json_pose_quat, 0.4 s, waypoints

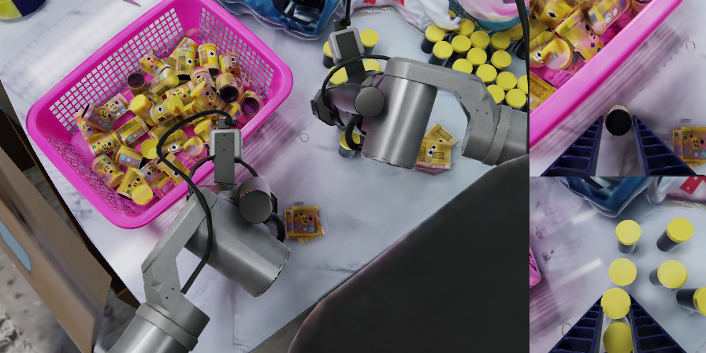R 419 -321 34, 54 -20 -82, -35 -94 0, 31. L 387 -87 35, 41 -29 -87, -58 -82 1, 39. Camera 143 43 899, 26 -20 -94, -61 -79 0
{"right": {"position": [0.419, -0.321, 0.034], "rotation": [0.054, 0.938, -0.171, 0.298], "gripper": 0.031}, "left": {"position": [0.387, -0.087, 0.035], "rotation": [0.082, 0.921, -0.292, 0.246], "gripper": 0.039}}

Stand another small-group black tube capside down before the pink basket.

{"right": {"position": [0.420, -0.322, 0.058], "rotation": [0.055, 0.937, -0.171, 0.298], "gripper": 0.019}, "left": {"position": [0.386, -0.086, 0.058], "gripper": 0.041}}
